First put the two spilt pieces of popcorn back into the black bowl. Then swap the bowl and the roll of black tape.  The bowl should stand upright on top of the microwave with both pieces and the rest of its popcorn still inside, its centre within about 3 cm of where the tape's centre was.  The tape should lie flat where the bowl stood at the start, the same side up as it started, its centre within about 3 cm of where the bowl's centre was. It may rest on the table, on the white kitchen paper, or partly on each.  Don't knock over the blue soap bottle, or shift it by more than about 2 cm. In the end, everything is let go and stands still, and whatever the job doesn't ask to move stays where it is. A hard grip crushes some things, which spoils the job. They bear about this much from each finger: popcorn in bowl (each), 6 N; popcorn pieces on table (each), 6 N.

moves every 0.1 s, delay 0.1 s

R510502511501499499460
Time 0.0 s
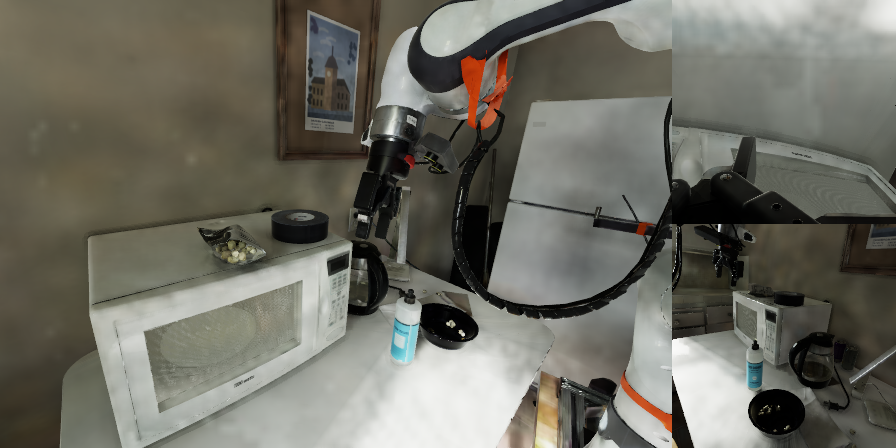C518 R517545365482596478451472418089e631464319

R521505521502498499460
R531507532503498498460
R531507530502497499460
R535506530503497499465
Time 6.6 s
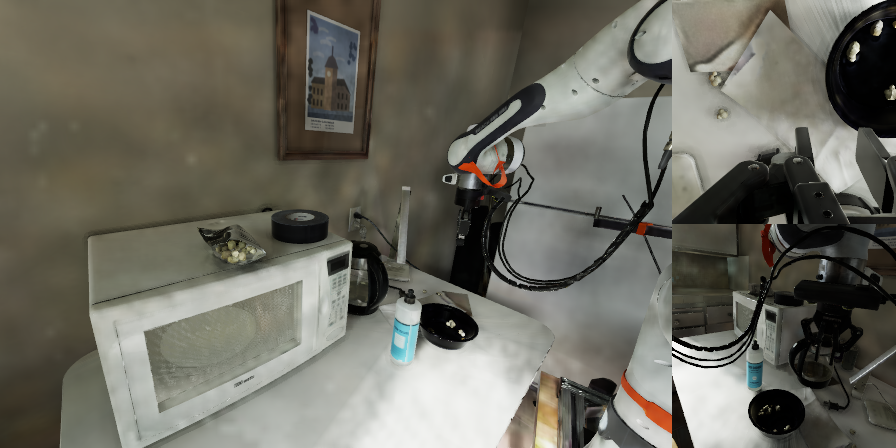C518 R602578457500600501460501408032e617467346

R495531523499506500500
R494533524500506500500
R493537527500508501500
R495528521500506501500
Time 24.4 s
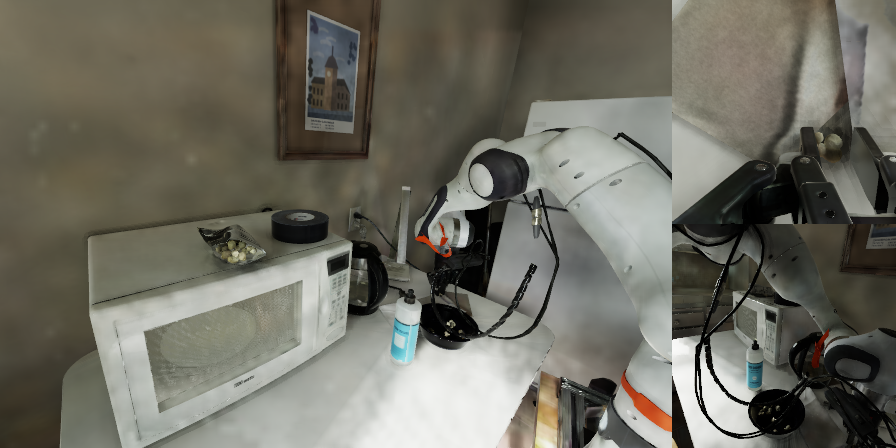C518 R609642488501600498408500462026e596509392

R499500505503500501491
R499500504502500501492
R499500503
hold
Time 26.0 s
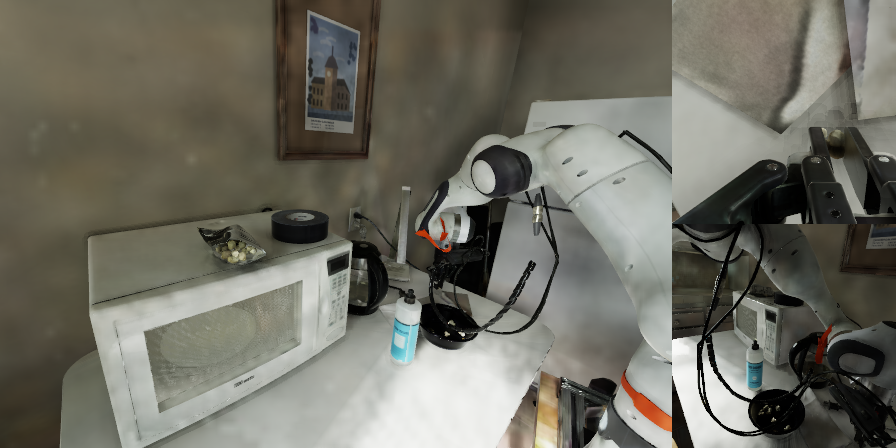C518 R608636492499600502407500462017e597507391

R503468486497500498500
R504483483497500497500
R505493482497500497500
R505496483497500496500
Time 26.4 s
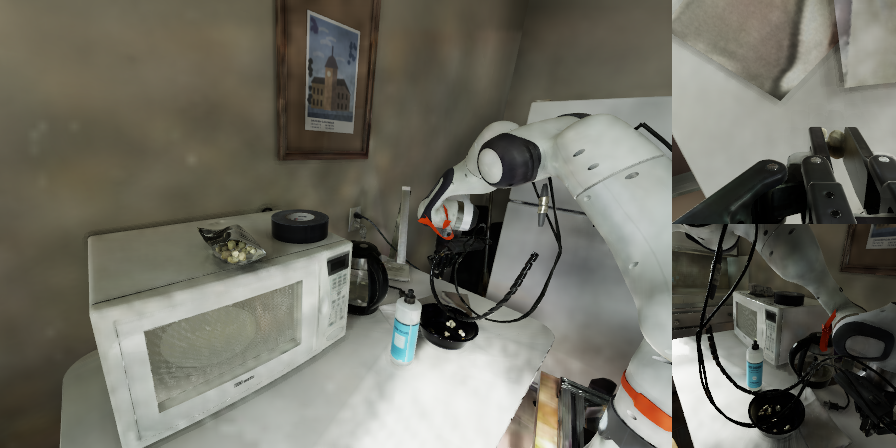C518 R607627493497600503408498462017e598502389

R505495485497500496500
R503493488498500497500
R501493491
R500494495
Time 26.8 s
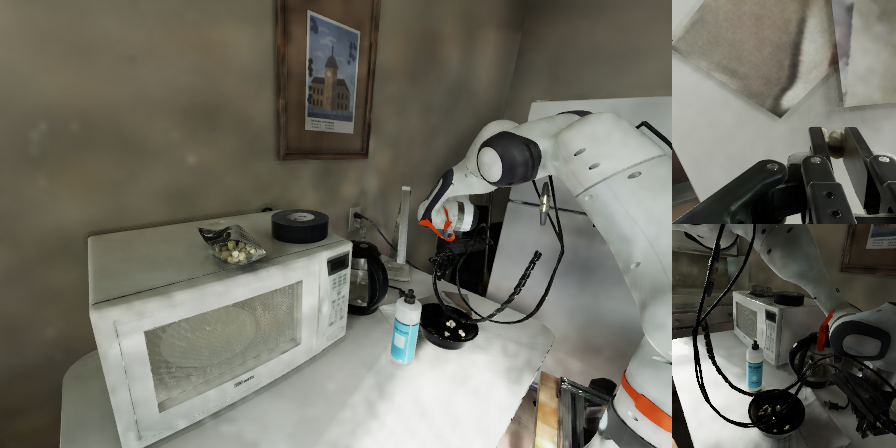C518 R608627490500600501408500461017e597501388

R501497498
hold
R501502501
R500503502
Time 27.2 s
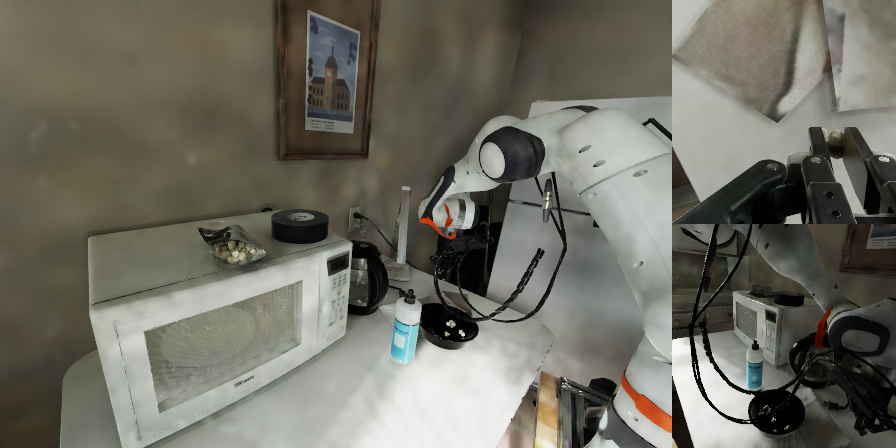C518 R609625489500600500408500462017e597499386

R500502502
R500502503
R500502503
R500502503
R500502503
R500502503
R495499489500498500500
R490497475500495500500
R485494461500492500500
R486492465501493501500
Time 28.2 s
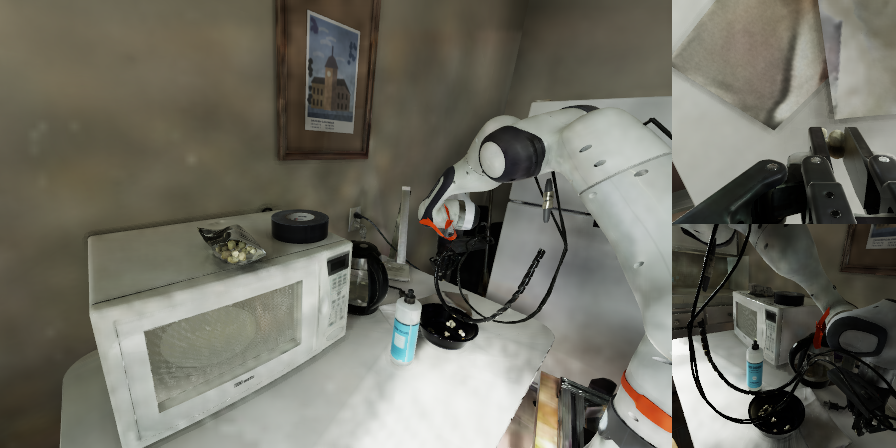C518 R608626486501600499408500461017e596498386

R485488459501491501500
R486487455501490502500
R486486450502489502500
R490488459502491502500
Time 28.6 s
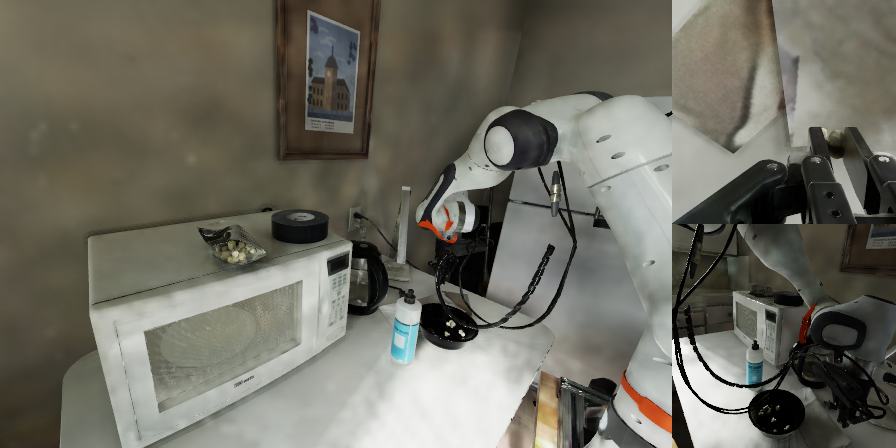C518 R603625477501600498411500455017e595493380

R489489457502490502500
R488490455502489501500
R487491450502488501500
R489492460502491501500
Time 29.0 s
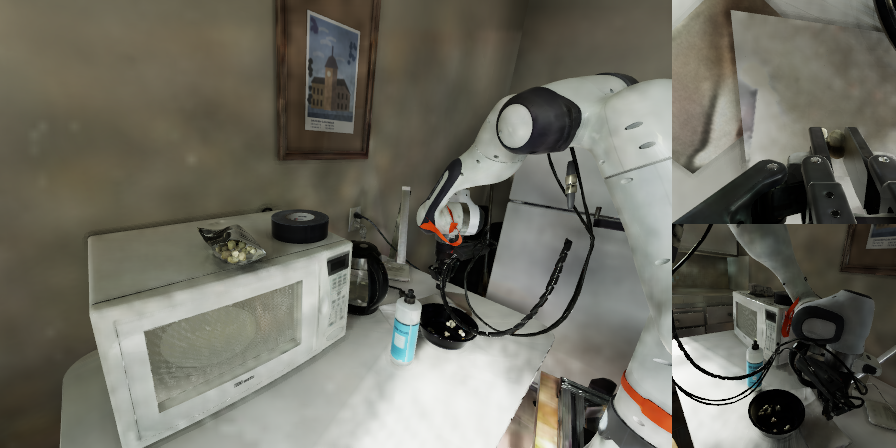C518 R598624464502600499415501447017e595485373

R488493458501491502500
R489493457502490502500
R488494452502489502500
R491494461502491502500
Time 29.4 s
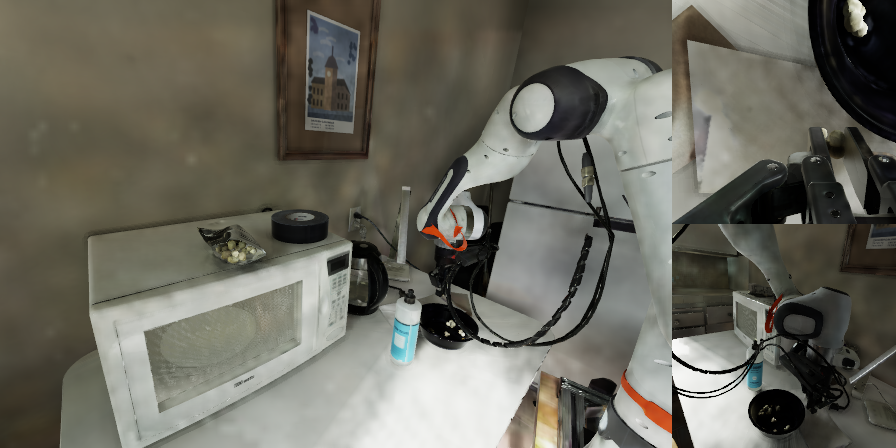C518 R595624455502600498418500442017e596481368

R489501461502491502500
R489507462502490502500
R489512461502489502500
R492510469502491501500
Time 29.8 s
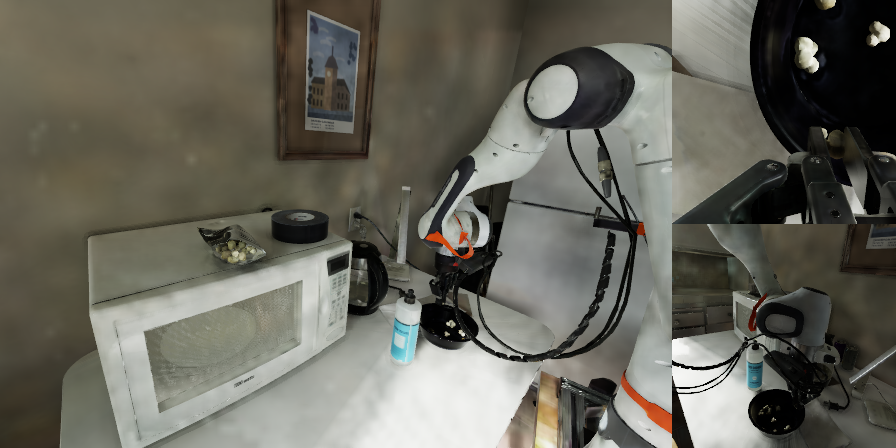C518 R591626444501600498423500437017e597478363

R495513479502494502500
R498514489502496502500
R499515495502497502500
R501517498502498502500
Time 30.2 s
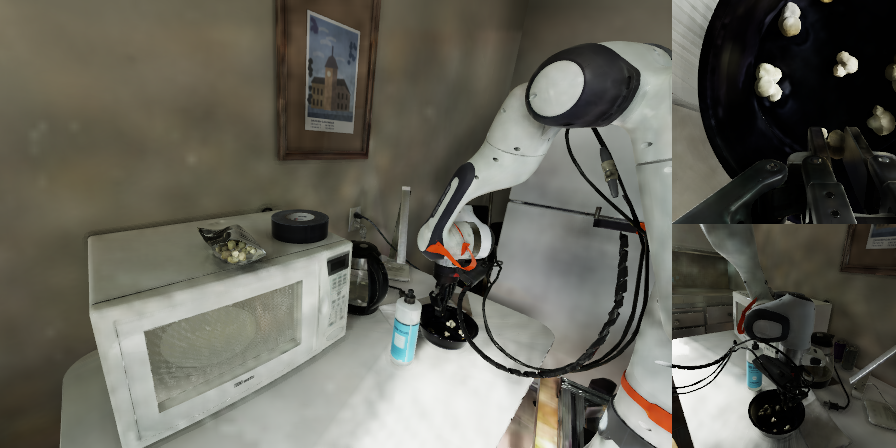C518 R589630437502600498426500433017e596478363

R502517500
R502516501
R502515502
R501513503
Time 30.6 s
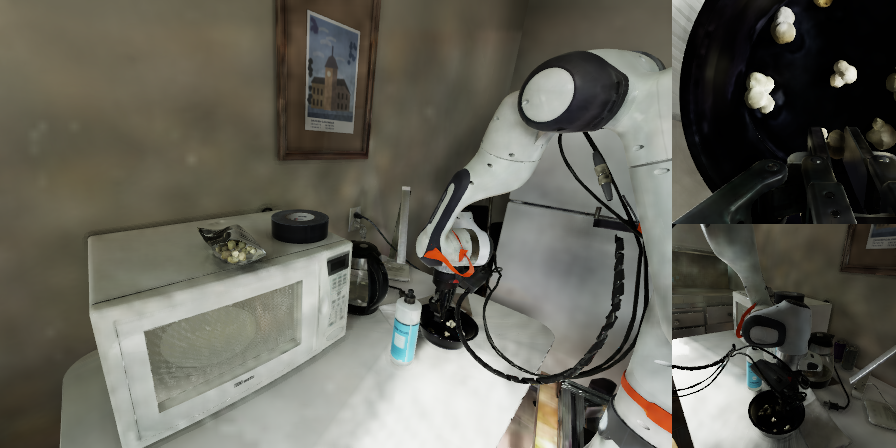C518 R588634436502600499426500432017e594480365

R501512503
R501512504
R501509505
R501506506
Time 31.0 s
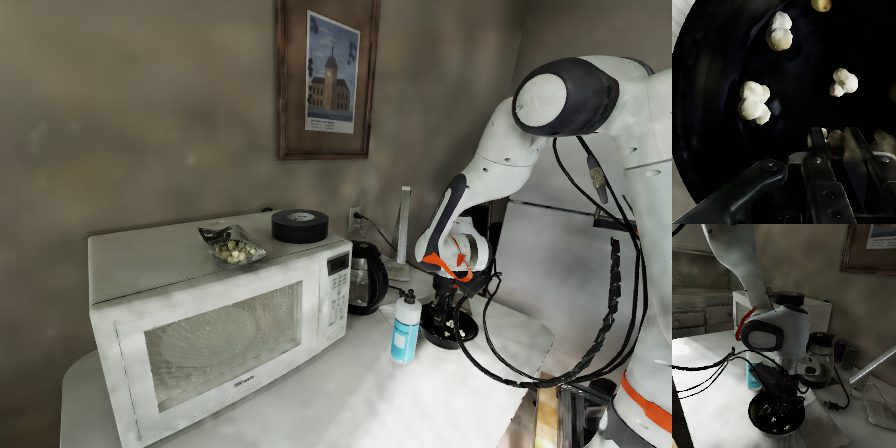C518 R588638435502600498427500432017e594481367

R500503506502499502508
R500502507502499502508
R500502506501499501507
R501502504
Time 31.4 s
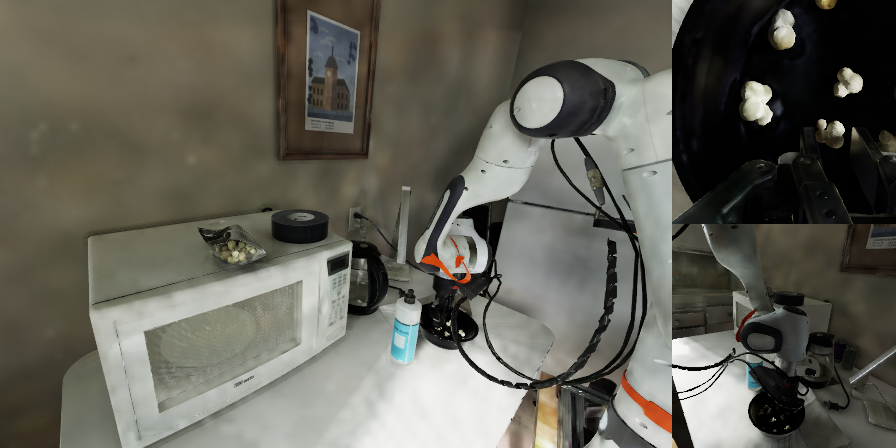C518 R589638436500600500427500432026e593482367

R500501502
hold
hold
hold
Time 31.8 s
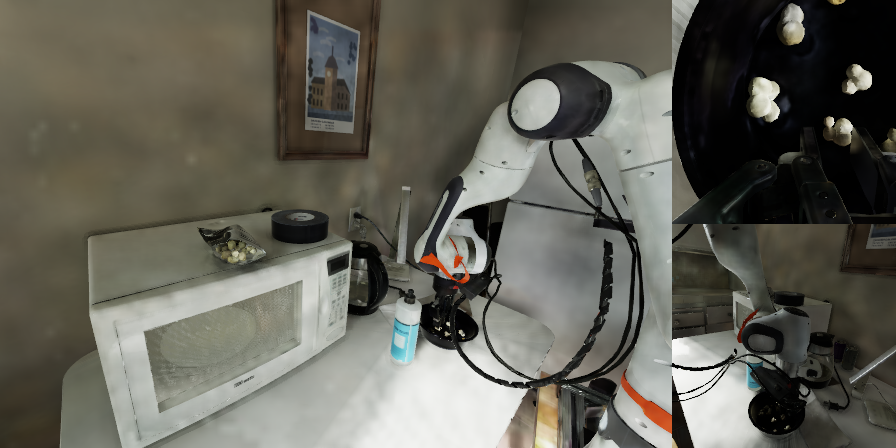C518 R589639437500600500427500432026e593482368

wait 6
R501476500
R503453501
R512445505496500505511
R520444506491501509511
R531458509486501513509
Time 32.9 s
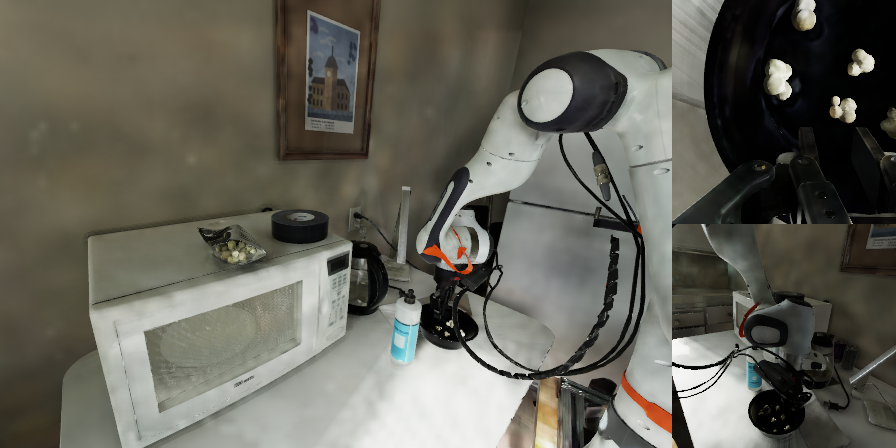C518 R589631439499600499428499431032e596479365

R538473512485500514500
R536485514486500513500
R523494510491500509500
R515500509492499507500
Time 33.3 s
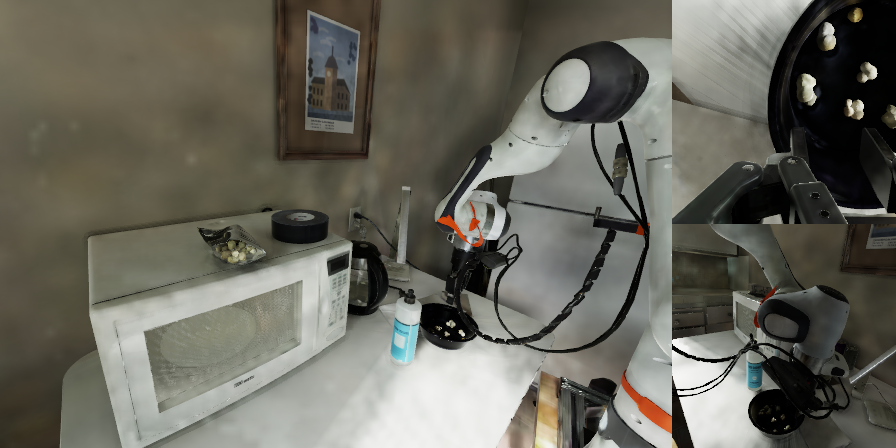C518 R600621442485598487428481433037e605476364

R509504507492499506500
R509504507492499506500
R510504508493500505500
R511503508494500505500
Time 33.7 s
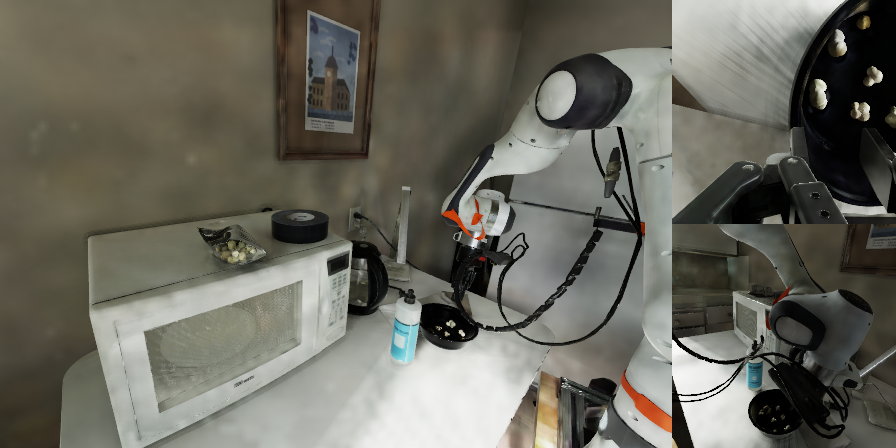C518 R604621444479596482430472434037e607478368

R510502506494500504500
R509501506494500504500
R508500505495500504500
R507500505495500504500
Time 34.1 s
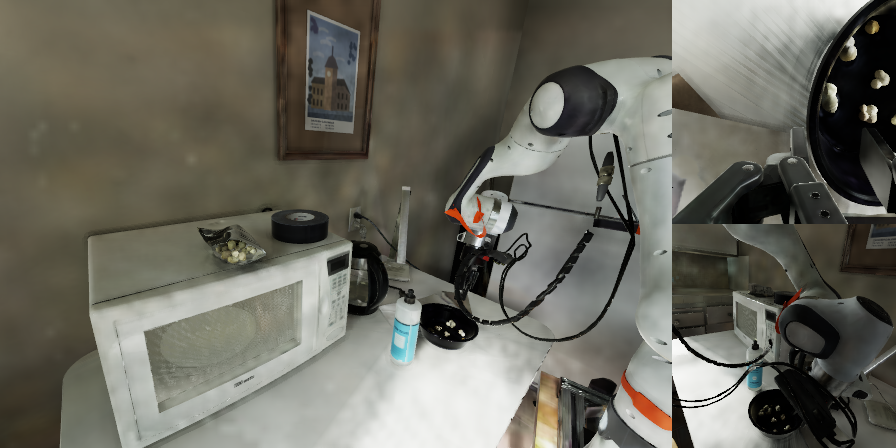C518 R607622446476594478431467436037e608480372

R505501503496500503500
R503501502497500502500
hold
hold
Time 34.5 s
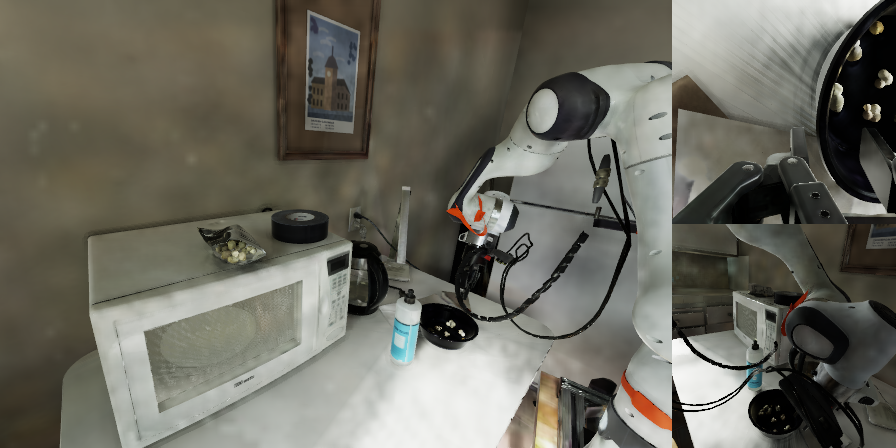C518 R608622447474593476432465436037e608482374

hold
hold
R502499499
hold
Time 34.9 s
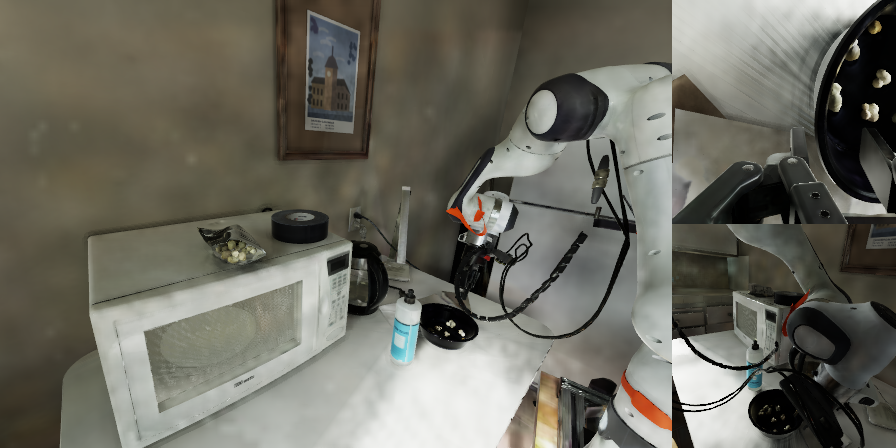C518 R608622447473593475432463437037e608482374

hold
hold
hold
hold
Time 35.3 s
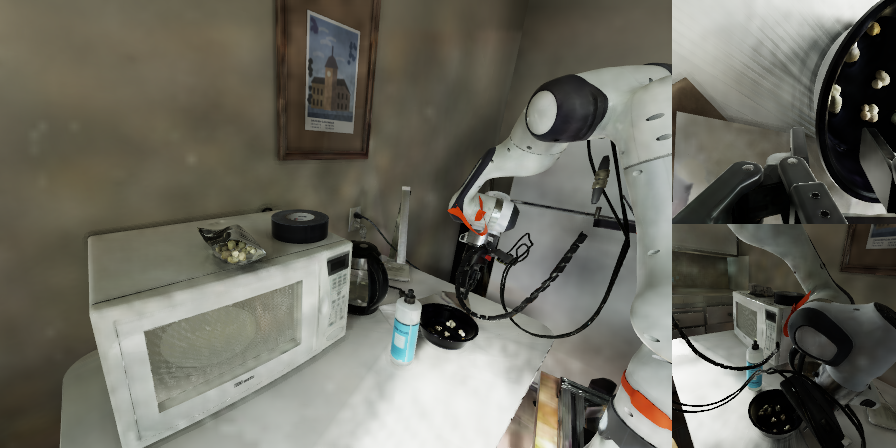C518 R608622447473593474432462437037e609483375

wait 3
R498511497
R495523494
R492533491
R492540490
R494535491
R497527493
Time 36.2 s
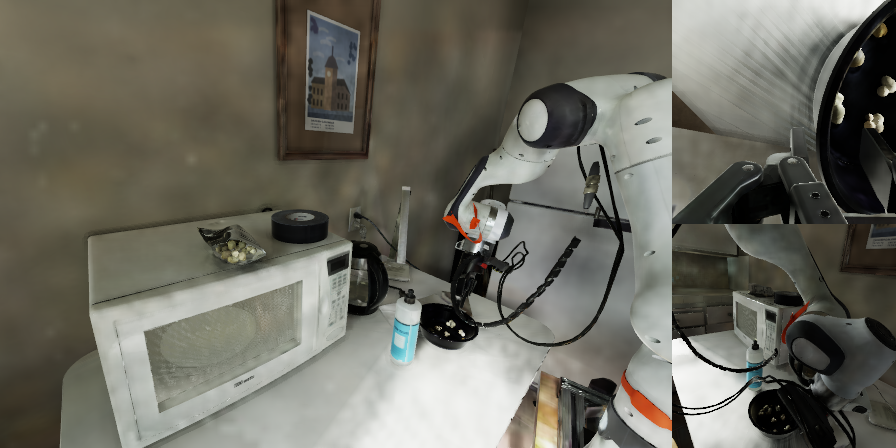C518 R605629445472592473433461437037e607485378

R499516496
R500508499
R501503500
hold
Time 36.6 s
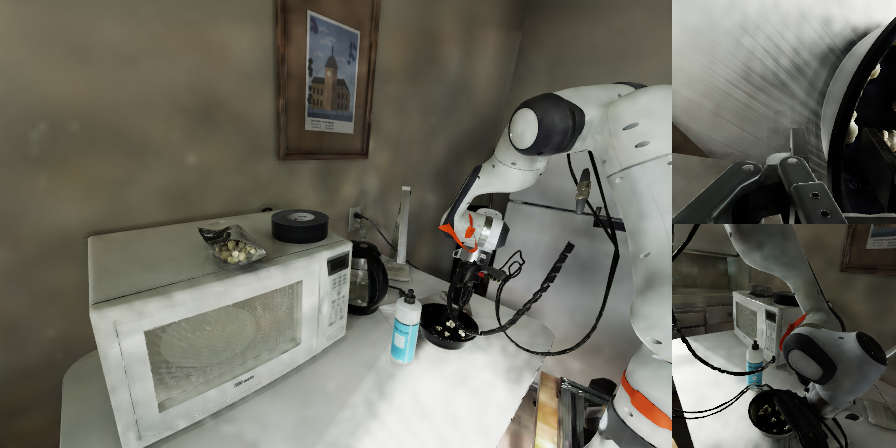C518 R604635443473592472433461437037e606488380

R502501500503501500464
R501501500502501500464
R501501500502501500466
R501500499502500500476
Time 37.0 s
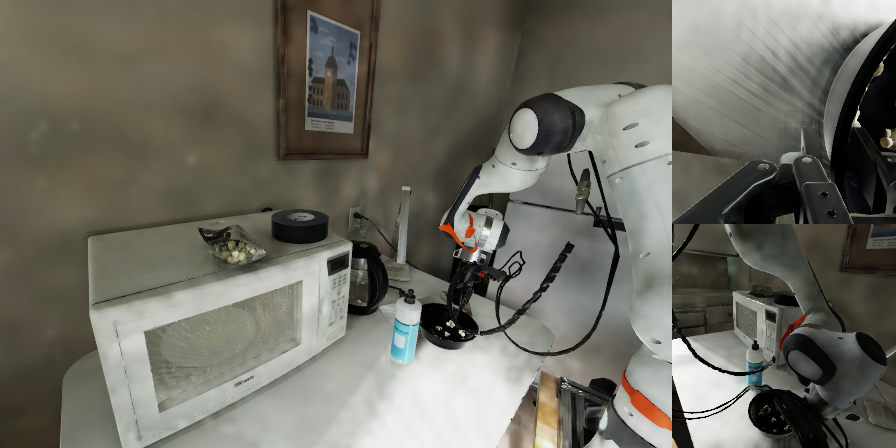C518 R605635444473592473432462437020e606488380

R501500498501500500486
R501500498501500500490
R501500498501500500490
R501500498501500500491
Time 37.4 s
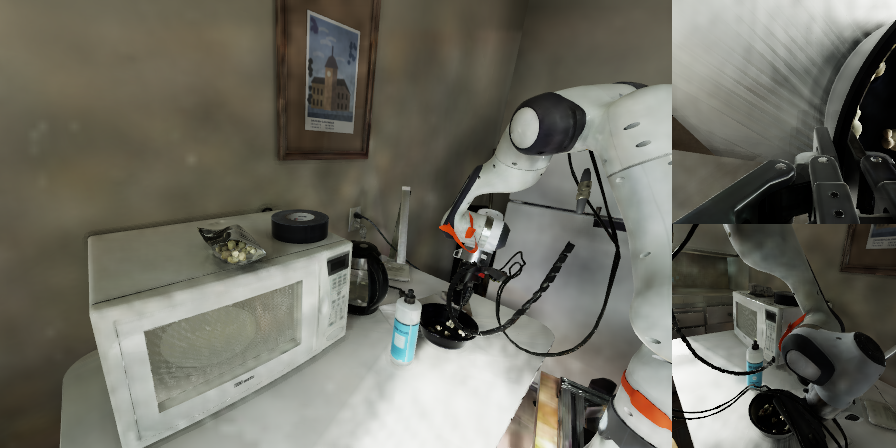C518 R605635444473593474432462437010e606488380

R501500498
hold
hold
hold
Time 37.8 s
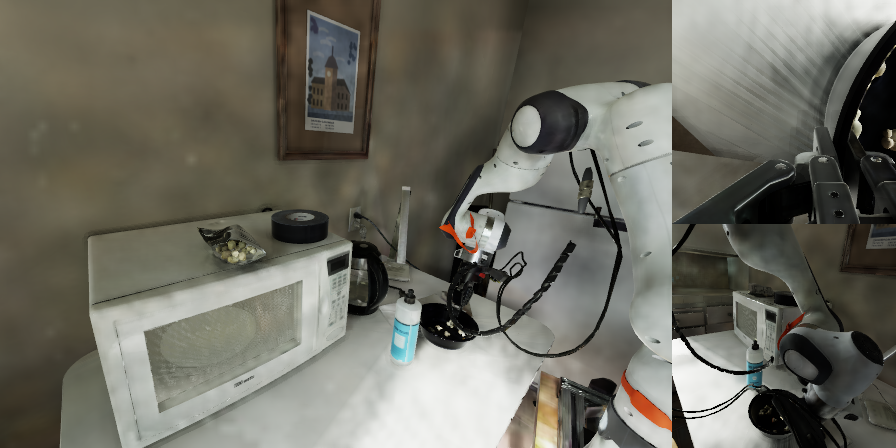C518 R605635444473593475432463437010e606487379

R500496499
R500492499
R500484499
R499476500
R500468501
R500462501
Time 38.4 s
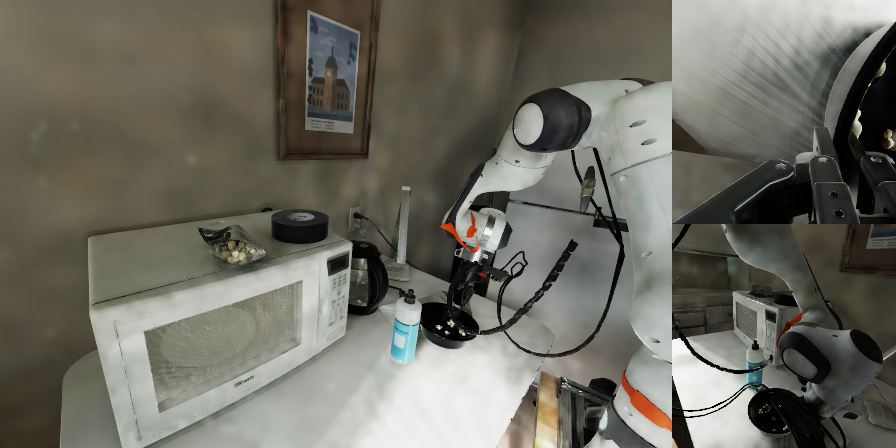C518 R604634444472593476433463436010e607486378

R501468498
R502475496497501498491
R502484495496501498491
R502489495496501497491
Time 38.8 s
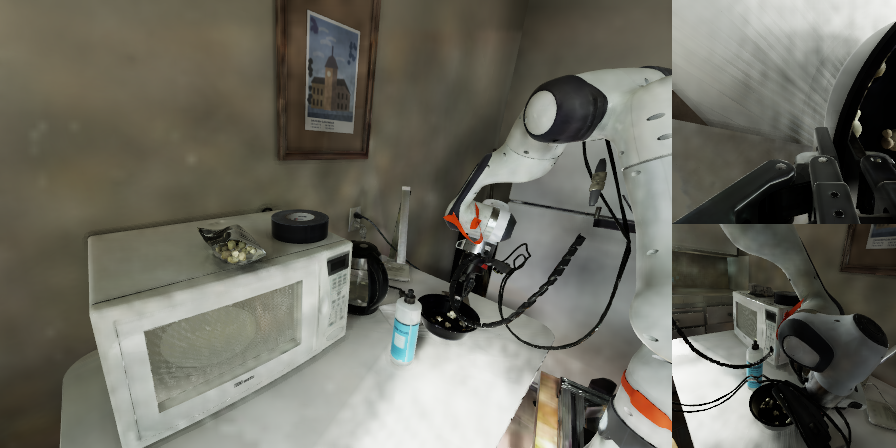C518 R604627444471593477434463435010e608483375

R502492496496501497491
R502492497496501497491
R501492499497501498491
R499493501
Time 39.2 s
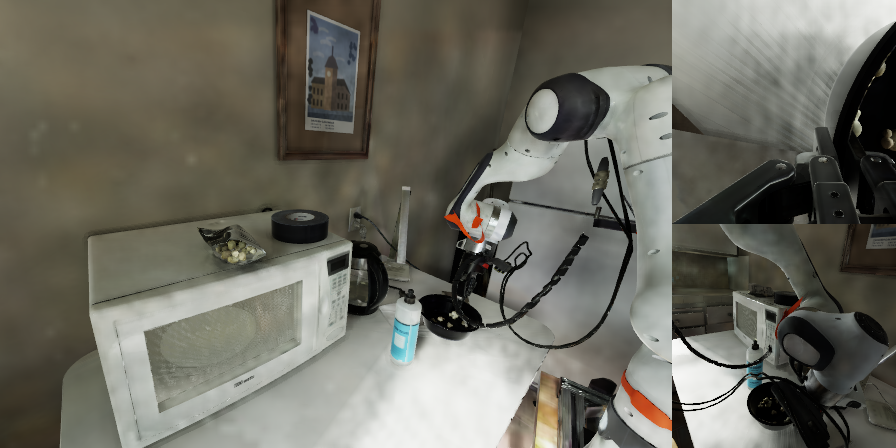C518 R605626443472593475433463436010e608482374

R499495503
R499498503
R500501503
R501502502
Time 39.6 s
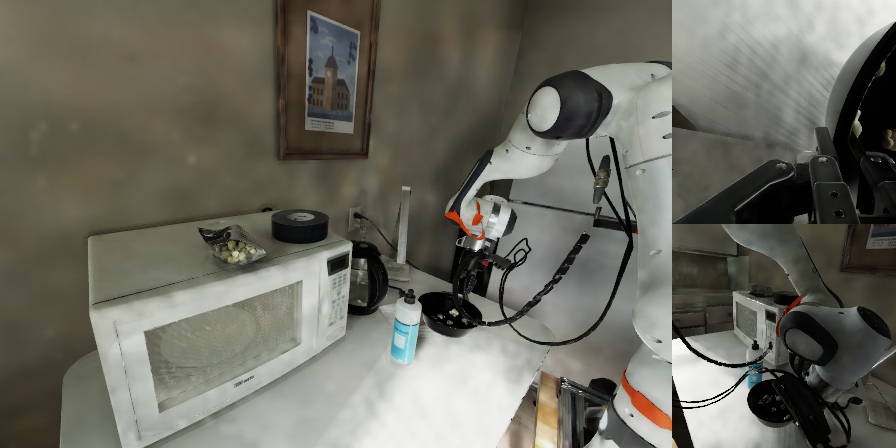C518 R605624443473593474432462437010e608481373

R501503501
R501503501
R501503501
R501503501
R501503501
R500503501
R500502501
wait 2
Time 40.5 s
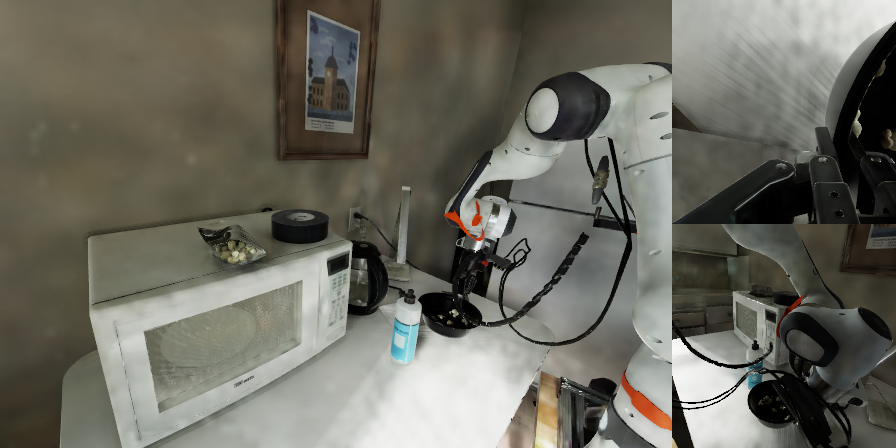C518 R605625443473593474432462437010e608482374

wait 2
R498499485
R497499470
R496498456
R495496458
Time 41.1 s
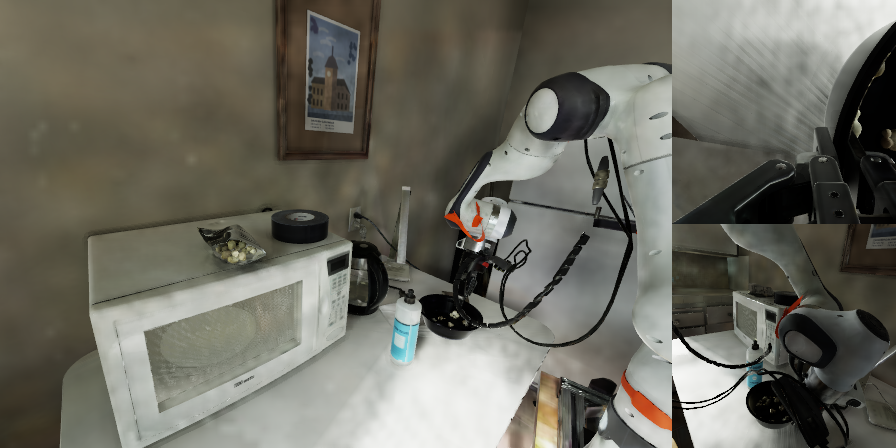C518 R605626439473592472432461438010e608481373

R494493455
R494491452503500501491
R494490446503500500491
R495491454503500500491
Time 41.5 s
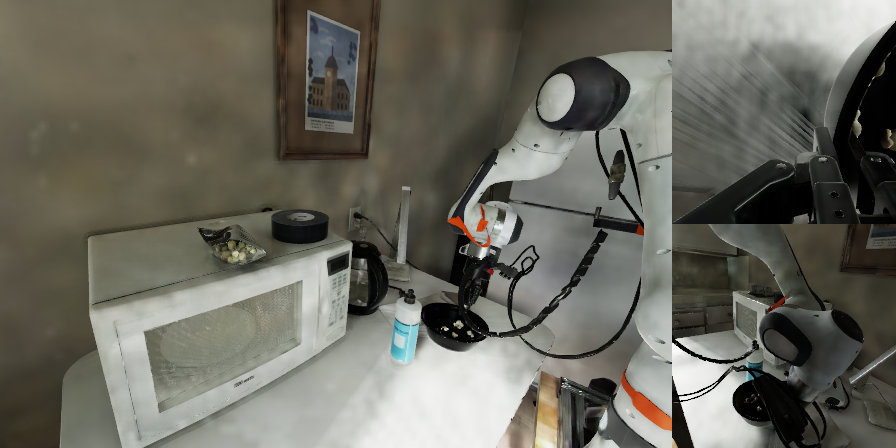C518 R603626429473592471432461438010e609478368

R495491453504500500491
R495491451504500500491
R495491446503500500491
R496492455503501500491
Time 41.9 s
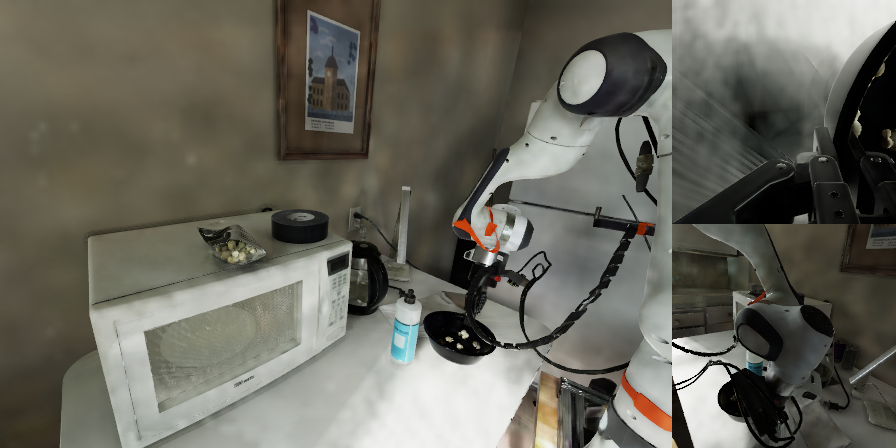C518 R601626418473592472433461437010e611473361

R492492454503501500491
R489492454503501500491
R485493449503501500491
R486493458503501500491
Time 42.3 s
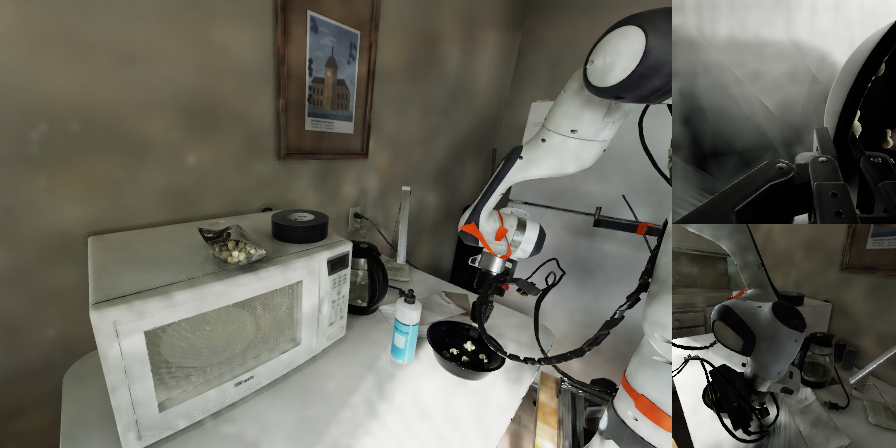C518 R599625406473592471433460437010e613469354

R481494459504502500491
R476494460504502500491
R471496458503503500491
R475496465503503500491
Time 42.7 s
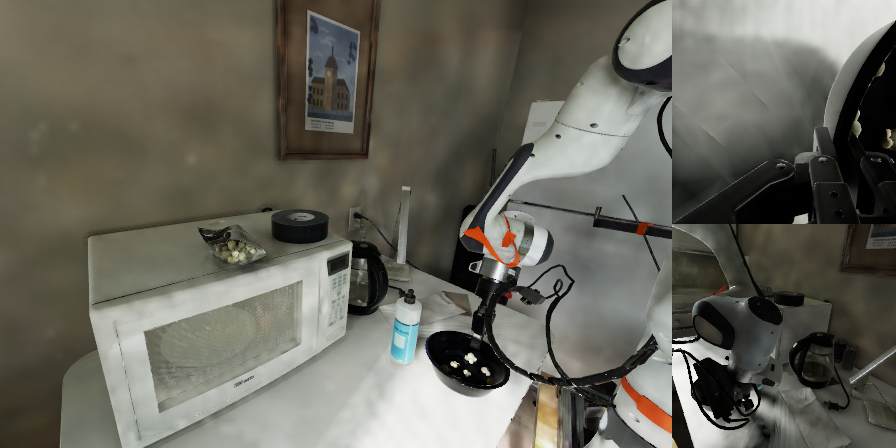C518 R594625395474592471434461436010e615467348

R472497467503503500491
R470498468503503500491
R467499468503503501491
R472499472503503500491
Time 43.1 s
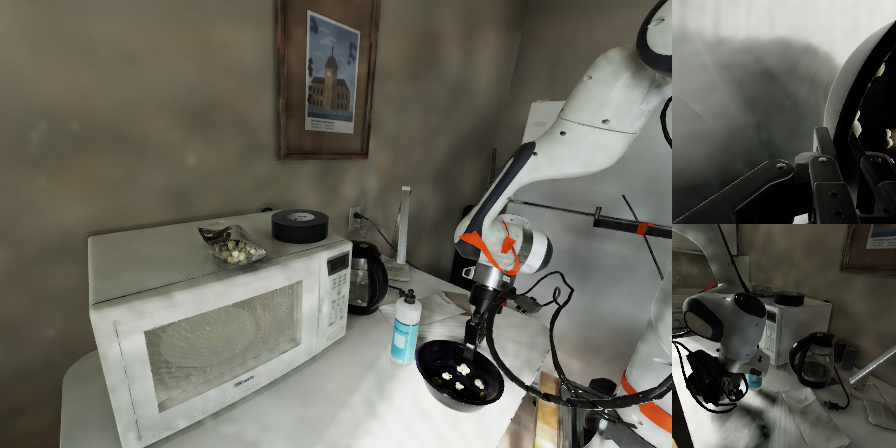C518 R585625386473592471434461436010e614466343

R479506479503503500491
R485511485503503500491
R490515490503503500491
R495517492503501499491
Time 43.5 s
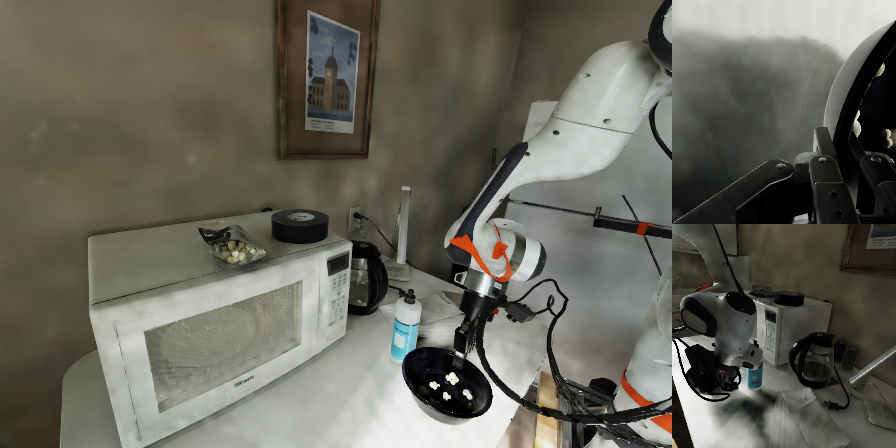C518 R577626381472592472433460437010e612466342

R498518494503500499491
R498516496
R498514498
R497513500
